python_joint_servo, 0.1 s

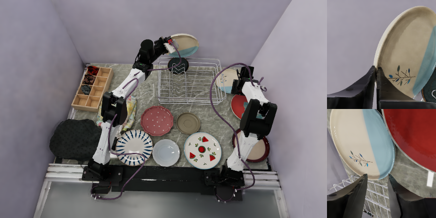R joints -12 121 92 -31 15 88, 514 -421 87, 45 -35 -82, -84 14 -52, 35. L joints -24 141 132 17 20 42, 642 -9 333, 72 -68 14, -42 -59 -69, 7. Camera -126 11 985, 47 0 -88, 3 -100 2
right.servo_j([-0.216, 2.107, 1.604, -0.536, 0.254, 1.532])
right.gripper.move(0.035)
left.servo_j([-0.420, 2.461, 2.299, 0.300, 0.340, 0.731])
left.gripper.move(0.007)

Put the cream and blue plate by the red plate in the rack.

right.servo_j([-0.217, 2.110, 1.580, -0.572, 0.272, 1.539])
right.gripper.move(0.036)
left.servo_j([-0.419, 2.455, 2.296, 0.292, 0.343, 0.728])
left.gripper.move(0.000)
